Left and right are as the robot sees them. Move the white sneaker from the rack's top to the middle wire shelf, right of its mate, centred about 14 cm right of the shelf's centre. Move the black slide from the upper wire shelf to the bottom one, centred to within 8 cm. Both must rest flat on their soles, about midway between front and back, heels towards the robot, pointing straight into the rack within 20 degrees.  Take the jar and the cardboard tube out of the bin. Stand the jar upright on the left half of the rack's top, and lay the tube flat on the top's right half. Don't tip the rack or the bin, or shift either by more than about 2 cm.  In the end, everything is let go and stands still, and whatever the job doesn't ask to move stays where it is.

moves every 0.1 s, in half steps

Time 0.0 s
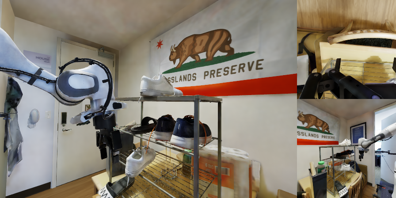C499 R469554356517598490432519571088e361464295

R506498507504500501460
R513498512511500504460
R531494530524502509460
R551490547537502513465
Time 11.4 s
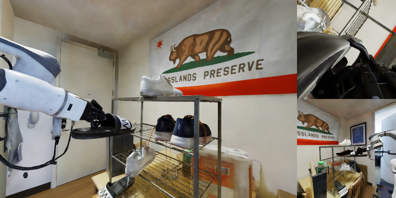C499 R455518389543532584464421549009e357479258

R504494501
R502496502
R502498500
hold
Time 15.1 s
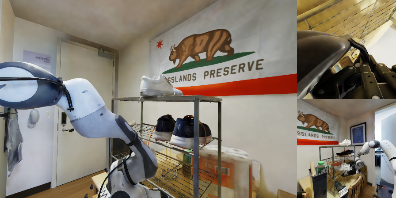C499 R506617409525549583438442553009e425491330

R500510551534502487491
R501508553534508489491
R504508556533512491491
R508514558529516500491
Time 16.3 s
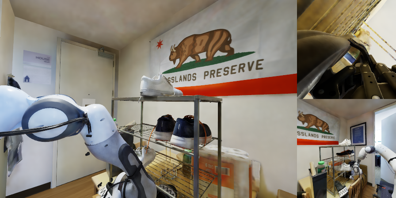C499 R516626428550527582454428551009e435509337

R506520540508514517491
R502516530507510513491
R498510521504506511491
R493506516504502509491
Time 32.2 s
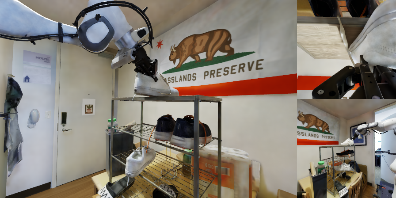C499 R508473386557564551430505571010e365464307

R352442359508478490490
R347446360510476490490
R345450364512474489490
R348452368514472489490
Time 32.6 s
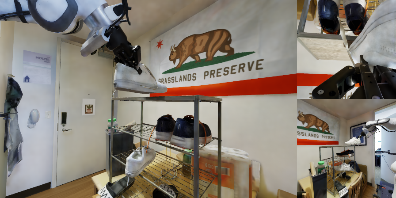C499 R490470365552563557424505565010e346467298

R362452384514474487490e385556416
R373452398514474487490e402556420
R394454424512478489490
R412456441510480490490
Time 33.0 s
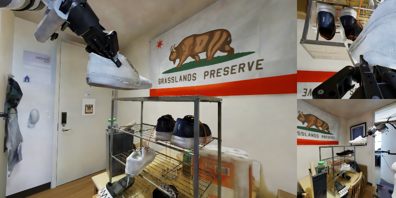C499 R474469348548561563419505558010e333474289

R435458460508484490490
R449458472508488490490
R463458481508490490490
R471458488506490491490
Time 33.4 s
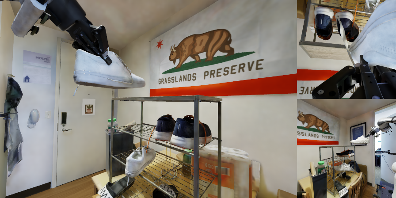C499 R469469344547560565417505555010e329477286

R476456491507492493490
R478456494507492493490
R481456496507492493490
R481454496507492493490
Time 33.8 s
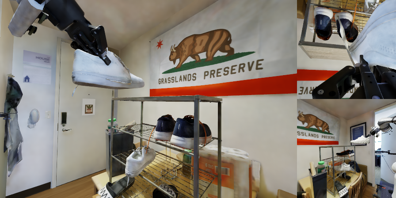C499 R469469344546560566417505555010e328477286

R481454496507492493490
R483456495507494493490
R487464499505496495490
R495476503
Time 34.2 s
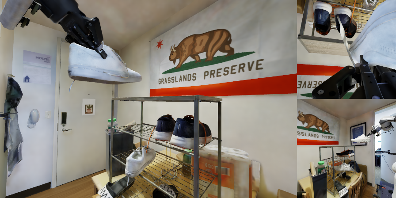C499 R466464343547557568415506553010e327479284

R501490506
R507500505
R509504504
R509504502
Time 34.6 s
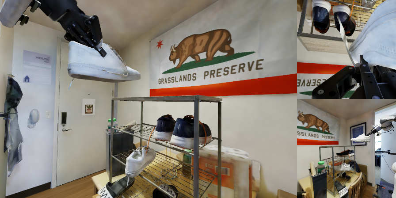C499 R465463343546556569415506552010e327479284

R509502502
R506500501
R504498499
hold
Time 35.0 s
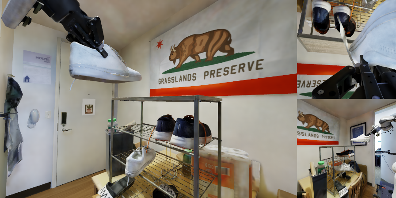C499 R466464343546556569415506552010e328478284

hold
hold
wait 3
R500514500
R502524498
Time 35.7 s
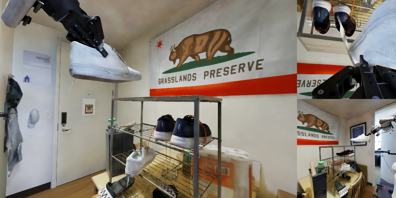C499 R466464343546556569415506552010e328478284

R505560495
R509594492
R512636487500504498490
R512666481500506498490
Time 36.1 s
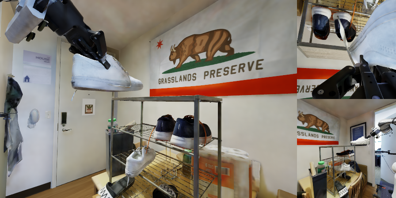C499 R469476343545558568415506552010e327478284

R508686478502506498490
R501694477502506498490e460540465
R498696478501506496490
R496692480501504496490
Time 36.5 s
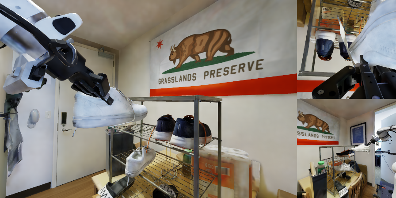C499 R473504339547559566417505555010e325480282

R494688489
R494686491503502495490
R494684493
R497686495501502496490
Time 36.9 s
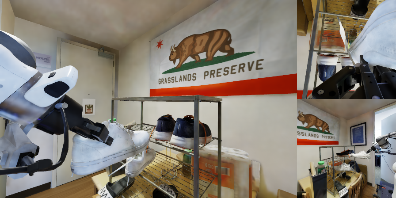C499 R475531336549558565418505557010e328480278

R507682505
R517678515498500498490
R541654541496500501490
R560632563
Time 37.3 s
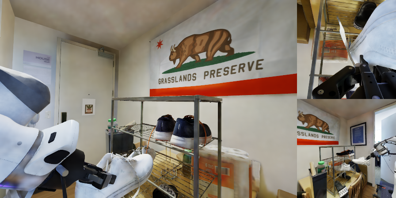C499 R478556337551558564420505559010e345477268

R582594589494500501490
R601562606494500499490e766504461
R611532612494502499490e759530469
R591516594e705540474
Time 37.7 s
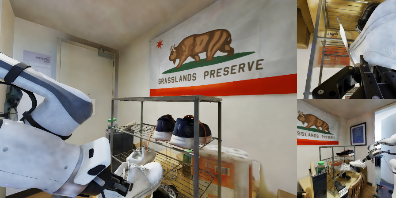C499 R490567349552560561421506561010e377475263

R594512601e716576468
R598512610500500500490
R602512620
R604514628506500501490
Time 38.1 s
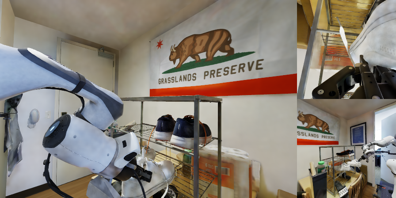C499 R505568363553562558422508562010e404481266

R606516629506502501490e634540587
R606516625504504501490e607522611
R600514620
R580512602
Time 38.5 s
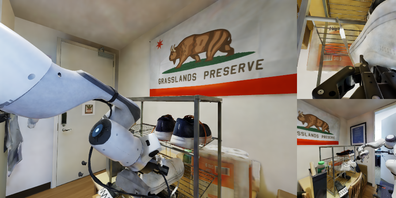C499 R520572378553562558424506564010e420486279

R566506584
R549506568502500498490
R538512555
R528516547e524512546
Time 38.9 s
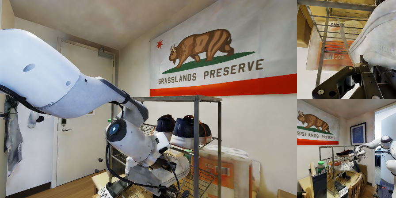C499 R529573385555562556425507566010e426487289

R524520546e523514540
R513520544
R505518542500494502490
R497512537502494502490
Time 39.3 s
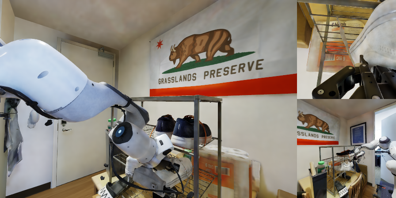C499 R532576387555562556425507566010e428488292

R495506534502494502490e511508516
R492504530502494502490
R492506530500494500490
R492504530500492498490
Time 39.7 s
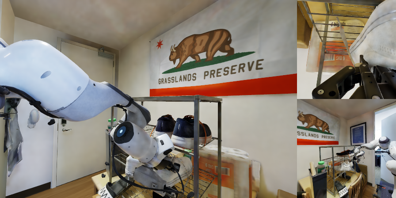C499 R532575389555562556425506566010e428488293

R491506526500494500490
R493508518
R499508506
R502504500
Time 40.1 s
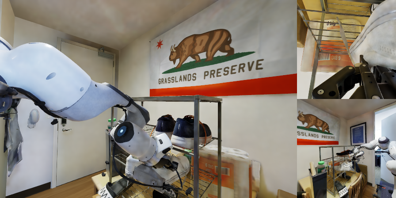C499 R531576392554562557424506564010e428488295

R504504497
R504504497
R502504498
hold
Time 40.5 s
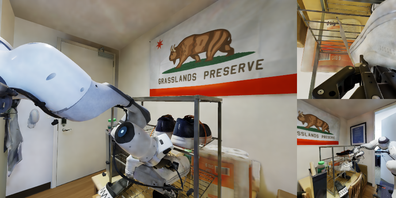C499 R531576392554562558424506564010e428489295

hold
hold
hold
R498502498500500500532
R498502498500500500532
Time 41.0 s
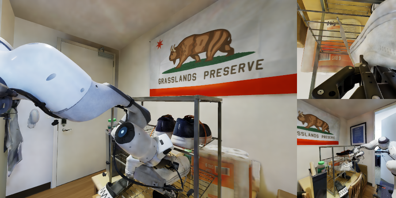C499 R532576392554562558424506565015e429489295

R498500498500500500531
R496504499498498500522
R494506499498498500512
R492506500e500500498
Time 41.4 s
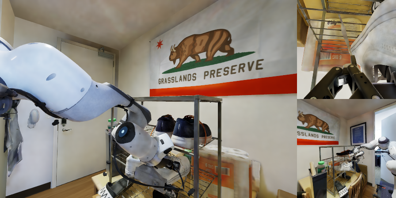C499 R532576391554562558424506564042e429489295

R492506500
R496502499
hold
hold
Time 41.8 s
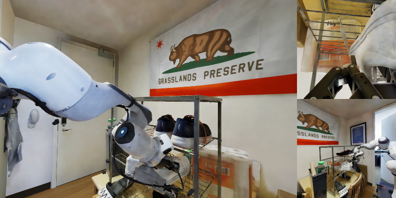C499 R531576391553562558424506564042e429489295

hold
R493492493e493494493
R487484488e482484491
R479468478
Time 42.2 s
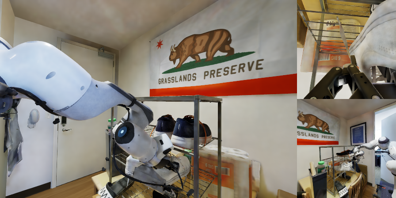C499 R531576391553562558423505564042e428488294

R471456467
R453440450e414428487
R438430435e383410489
R416430428493504506500
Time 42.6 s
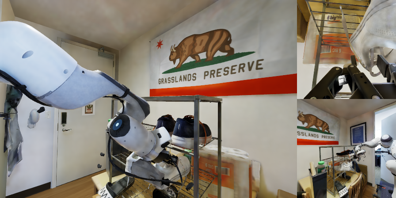C499 R528566387554559561423505563042e419481293

R399436425488506513500
R392464443482510522500e247388691
R402498453475514526500e270420719
R398518460464522534500e261464766
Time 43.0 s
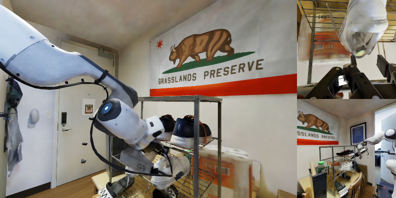C499 R516556385546561564421496561042e396469304

R384514481455530540500
R407516476458530533500
R394510483450534535500
R381496506454536534540
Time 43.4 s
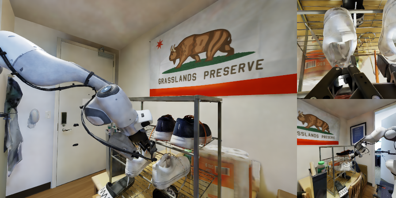C499 R501556391536577553425490566043e371469330

R363486528460538535540
R365472546466536525540
R373460559473534516533
R383450567479532506523
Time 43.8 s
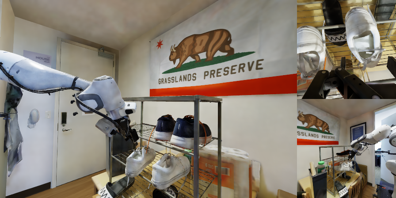C499 R479551406529587540432489573078e349478343

R393444573484530501514
R397440576487528499500
R402440578489528498500
R404442581491526496500
